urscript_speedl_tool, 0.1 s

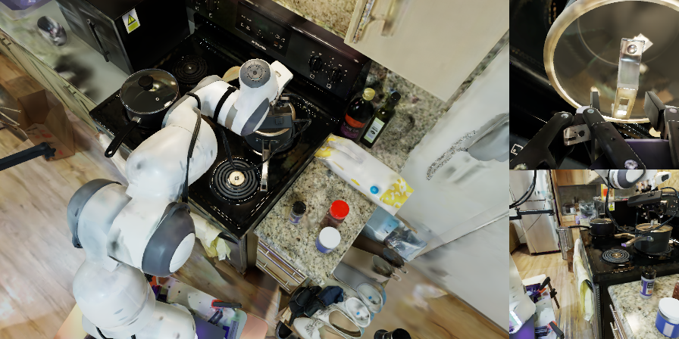R 62 858 670, 16 89 43, -99 16 4, 48. Camera 1007, 1 89 45, 100 -1 0

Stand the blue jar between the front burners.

speedl(in_tool([0.143, -0.084, -0.102, 0.04, 0.07, 0.24]), a=5)
rq_move(101)
